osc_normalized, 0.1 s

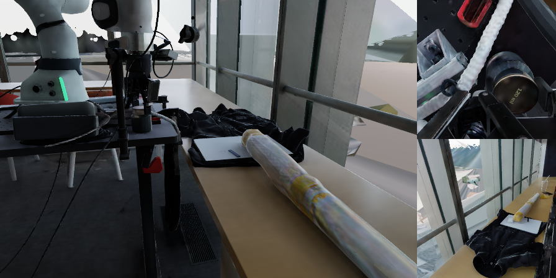R 244 -208 169, 0 0 -100, 62 -78 0, 50. Camera 243 -1041 357, 23 92 -32, 97 -24 1

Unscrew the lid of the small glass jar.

[0.002, 0.003, 0.002, 0.001, 0.005, -0.070, -0.36]
